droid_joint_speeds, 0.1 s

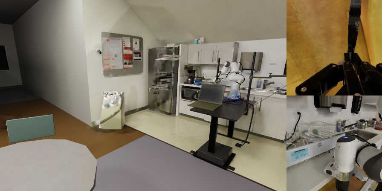R joints 35 37 18 -123 -12 157 -11, 311 460 -109, -9 5 -99, -93 35 10, 12. Camera -3007 -694 587, 71 67 -23, 69 -73 0

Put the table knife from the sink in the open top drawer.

[0.07, 0.16, -0.09, 0.08, 0.01, 0.10, 0.08, 1.00]
